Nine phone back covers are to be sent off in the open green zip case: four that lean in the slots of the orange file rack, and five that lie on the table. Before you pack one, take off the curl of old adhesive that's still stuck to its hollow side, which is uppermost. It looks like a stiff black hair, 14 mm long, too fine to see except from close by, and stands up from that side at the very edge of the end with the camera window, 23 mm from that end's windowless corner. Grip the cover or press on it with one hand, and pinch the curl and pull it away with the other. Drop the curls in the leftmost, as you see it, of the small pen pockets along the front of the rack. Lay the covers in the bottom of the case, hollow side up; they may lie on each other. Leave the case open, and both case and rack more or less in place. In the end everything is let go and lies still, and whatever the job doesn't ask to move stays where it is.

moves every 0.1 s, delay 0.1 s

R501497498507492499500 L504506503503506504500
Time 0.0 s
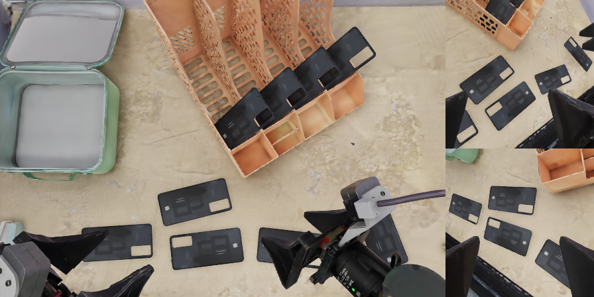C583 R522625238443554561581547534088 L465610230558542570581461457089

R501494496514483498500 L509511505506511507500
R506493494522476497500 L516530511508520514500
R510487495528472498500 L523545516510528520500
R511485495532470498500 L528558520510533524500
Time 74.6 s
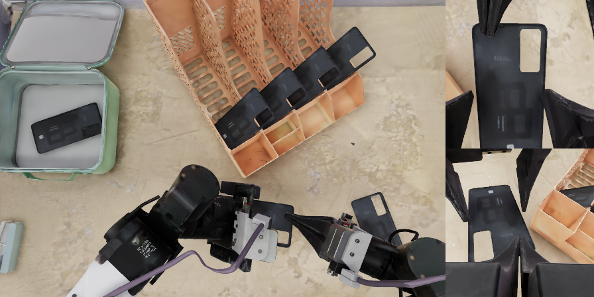C583 R524637239411524538537491592000 L514646234583556491489500401076

R500479494498498500500 L498499502
R507477492498497500500 L496500501
R511479501499502498500 L480501505500500502490
R513480512500506496500 L463503508499499504490
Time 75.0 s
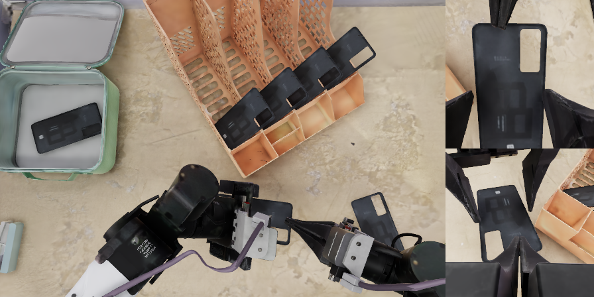C583 R525633237411525538537494593000 L513646236582557493491501400076

R501493528496509491500 L442502517499497507490
R492505541492512486500 L430498521498496507490
R482513551489513482500 L426495521498497507490
R477522554485514480500 L426493520498497506490
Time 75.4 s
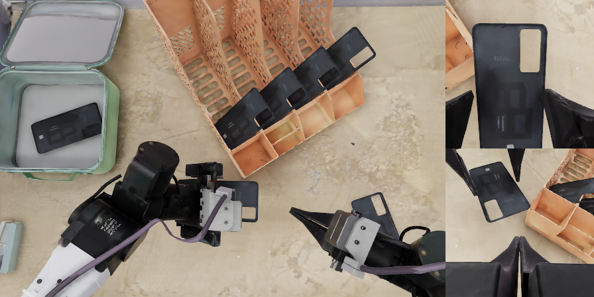C583 R524632243416534542543496590000 L496648246577563501501500400076

R479521555486516479500 L428494517497498505490
R480512555488516480500 L430497515496499505490
R480509553492514484500 L432500516494499505490
R480510549494512487500 L433505516493498505490
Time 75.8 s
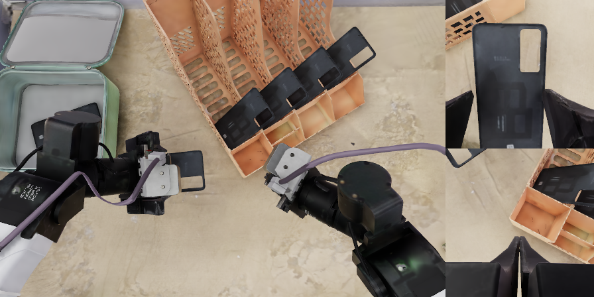C583 R515641259430557543553501585000 L470645258571569512512504401076

R486516536497509492500 L433507516492497505490
R489519527499506496500 L432506515492497505490
R494523517501503498500 L432504517492496506490
R495524516503502500500 L432505517492496506490
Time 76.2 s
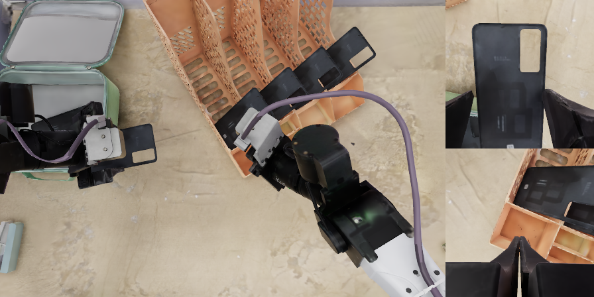C583 R511649268439566544559501581000 L447644270565574518521505402076

R496523512504501501500 L433506516491495506490
R498525508502501500500 L434506515491495505490
R498517507 L438508518493495504490
R497507508 L443511521496495504490
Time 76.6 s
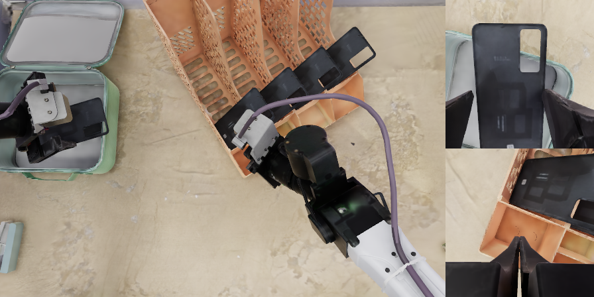C583 R511657269441568543560501580000 L422644282556579523530507405076

R496501508503500501500 L462527517498497502490
R497499507503500501500 L478541513499499501490
R497499507 L495555502497501499490
R497499506 L504565497496502497490
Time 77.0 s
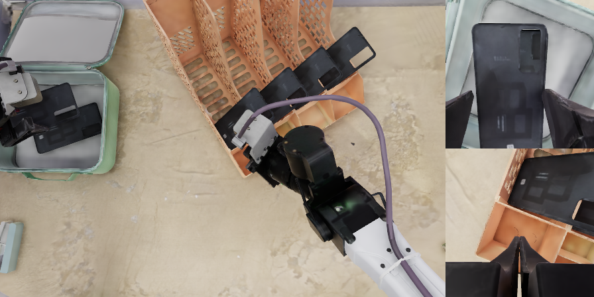C583 R511658269441567544560501580000 L407649289550582528536510407076

R497500506 L506563494495502497490
R498500506 L506555495496501497490
R498500504 L506541496497501497490
R499498503 L507531495497501497490
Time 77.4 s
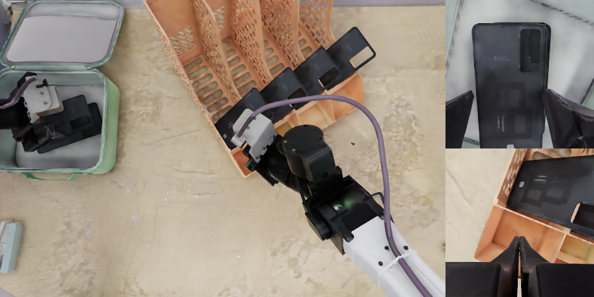C583 R510659270440567545560501580000 L407665288551583524535506407076

R499497502 L508522494497501496490
R499497502 L508517492496501496490
R499498501 L509515491496501496490
R499498501 L509513490495501496490
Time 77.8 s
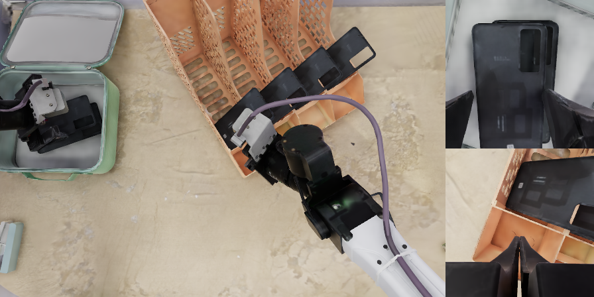C583 R510659270440566545560500580000 L407668289550583526535508407076

R499498501 L509513489495501496490
R499498501 L509513489495501496490
R499498501 L509512490495501496490
R499498501 L507508493497501496490
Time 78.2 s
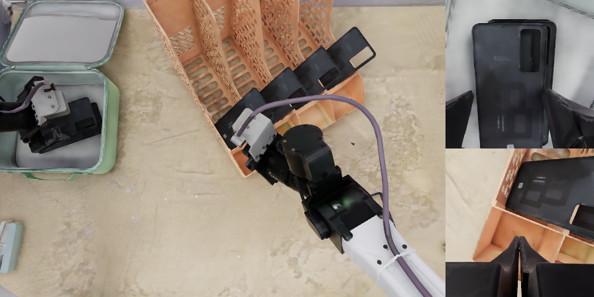C583 R510659270440566545560500580000 L407670288551583524535506407076

R499498501 L506503496498501497490
R499498501 L506498498
R499498501 L505497499
R499498501 L504497499
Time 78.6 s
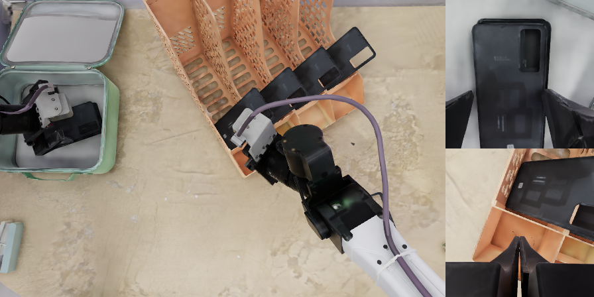C583 R510659270440566545560500580000 L408672287552583522535503406076

R499498501 L503497500
L502498501
L501498501
L500498502
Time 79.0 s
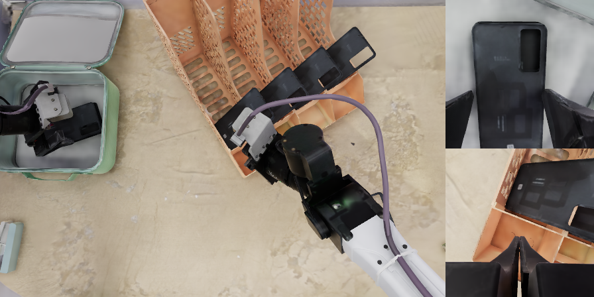C583 R510658271440566545560500580000 L409672286553582521535502406076

L499498502
L499498502
L499498502
L499498502
L499498502
L499498502
L499499502
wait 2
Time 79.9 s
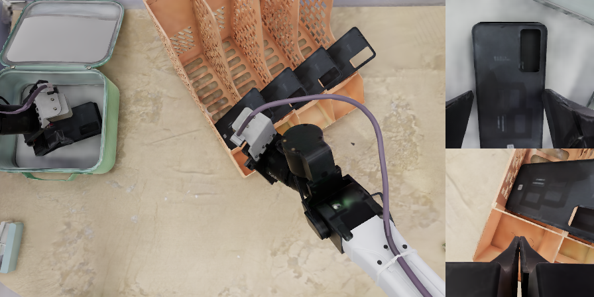C583 R510658271440566545560500580000 L409672287553582522535502406076

hold
hold
R501500500500500500528 L500500500500500500514
R501500500500500500528 L500500500500500500514
R501500500500500500524 L500500500500500500512
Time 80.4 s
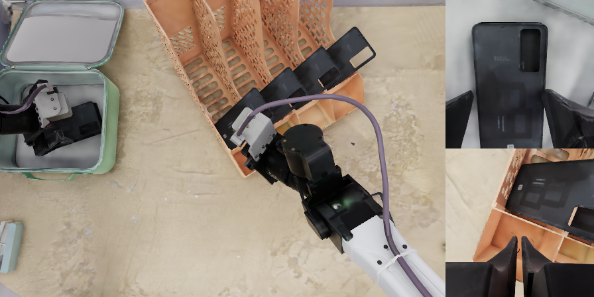C583 R510658271440566545560500580016 L409672287553582522535502406082

hold
hold
hold
hold
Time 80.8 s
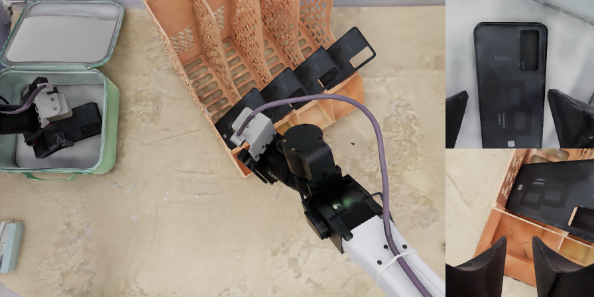C583 R510658271440566545560500580028 L409672287553582522535502406088

R501500498499500500500 L501499498
R502501497498500499500 L501498496498500500500
R503488492497500498500 L503481491496500499500
R505476488496500498500 L505465485494500498500
R506463489498501499500 L503444491497499499500
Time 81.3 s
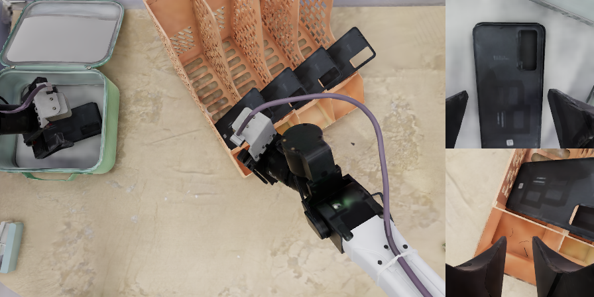C583 R510658270441567544560501580028 L409670286554582521535501406088

R508453490501502500500 L502430497500498500500
R524466483500507498500 L509433500504492501500
R541485476498511496500 L518443498506486501500
R559507466493515493500 L540465476502481499500
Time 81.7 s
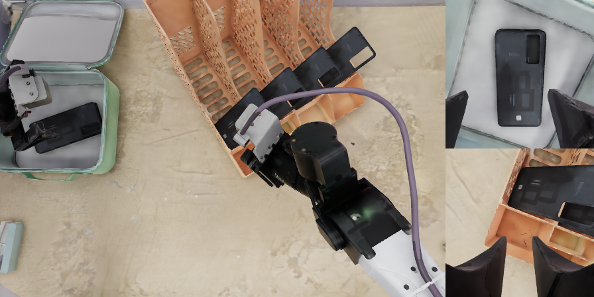C583 R513645268442566548562498578028 L410652288552582525538504408088

R571525458489518491500 L555479464500478499500
R577532457487520491500 L556488463500479500500
R576531456488520491500 L548491472502479501500
R574529456489519492500 L531494485504482502500
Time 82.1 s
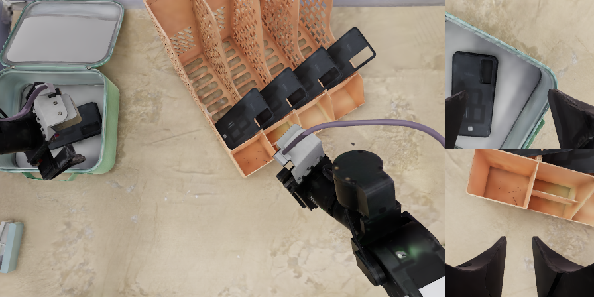C583 R531650259453572551572497570028 L428648274551582527548498412088

R572528456489519492500 L520499489503483502500
R571528455489518491500 L509500495502487502500
R571530454488517491500 L505500497502490502500
R570531453488516491500 L499498501503492503500
